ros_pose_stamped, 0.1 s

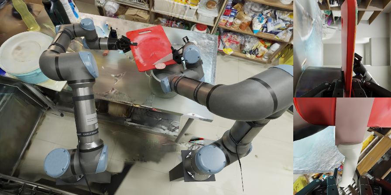R 657 -325 211, 76 -21 -62, 63 49 61, 36. L 698 4 182, -8 -100 3, 0 3 100, 9. Camera -116 -42 1022, 46 -2 -89, -2 -100 1
right_pose: {position: {x: 0.6565, y: -0.3248, z: 0.2107}, orientation: {x: 0.487, y: 0.756, z: 0.132, w: 0.417}}
right_gripper: {position: 0.0361}
left_pose: {position: {x: 0.6981, y: 0.0038, z: 0.1819}, orientation: {x: 0.697, y: -0.029, z: -0.030, w: 0.716}}
left_gripper: {position: 0.0092}

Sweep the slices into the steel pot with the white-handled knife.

right_pose: {position: {x: 0.6413, y: -0.3298, z: 0.2155}, orientation: {x: 0.490, y: 0.752, z: 0.128, w: 0.422}}
right_gripper: {position: 0.0001}
left_pose: {position: {x: 0.6980, y: 0.0037, z: 0.1818}, orientation: {x: 0.697, y: -0.029, z: -0.030, w: 0.716}}
left_gripper: {position: 0.0002}
